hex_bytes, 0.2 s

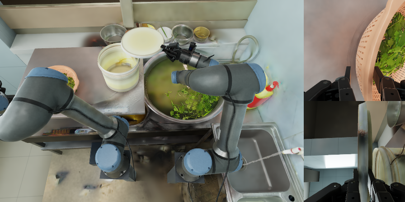R 69 719 734, -89 -2 45, -3 100 -3, 15. L -702 922 499, 35 79 50, 45 -61 65, 36. Camera 1202, 1 88 47, 100 -1 0

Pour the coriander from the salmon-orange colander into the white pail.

800800800800800800FF0800804815805801808FFF
